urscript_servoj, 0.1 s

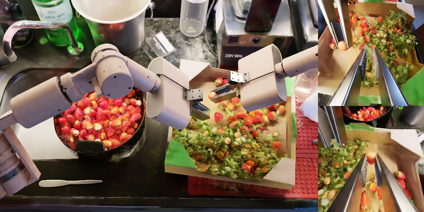R joints -50 69 70 -75 73 92 -65, 510 -155 81, 5 70 -71, 100 -8 -1, 13. L joints -139 -100 156 -72 -60 63 28, 452 -111 97, -4 -68 -74, -100 5 1, 13. Camera 66 18 896, 46 -2 -89, -4 -100 0
servoj([-0.8666, 1.1960, 1.2266, -1.3032, 1.2723, 1.5975, -1.1323]) # right
rq_move(214) # right
servoj([-2.4215, -1.7484, 2.7180, -1.2596, -1.0423, 1.0991, 0.4809]) # left
rq_move(215) # left

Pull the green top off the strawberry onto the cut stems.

rq_move(219) # right
servoj([-2.2835, -1.7635, 2.7021, -1.4007, -0.8501, 1.1820, 0.3900]) # left
rq_move(227) # left
